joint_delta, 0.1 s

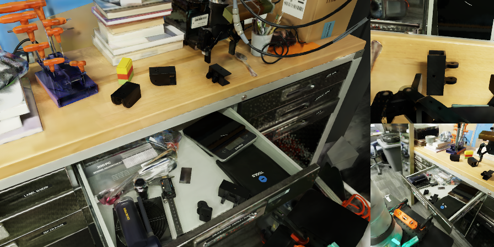R joints -6 14 -18 -104 5 118 -18, 573 -241 434, -1 0 -100, 15 99 0, 85. Camera 72 370 842, 56 -52 -64, -69 -73 0

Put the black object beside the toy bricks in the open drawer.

R499507499512508496503500
